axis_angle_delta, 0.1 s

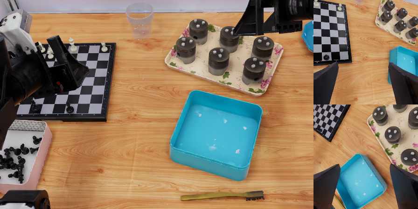R 381 -133 245, 54 67 -51, 55 -74 -39, 86. L 258 251 234, 90 -27 -35, -12 -92 38, 86. Camera -245 9 765, 62 8 -78, 6 -100 -5

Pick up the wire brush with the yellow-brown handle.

right position: -1.2 1.8 -0.7; rotation: -0.66 0.45 0.59 5.1; gripper: 8.0
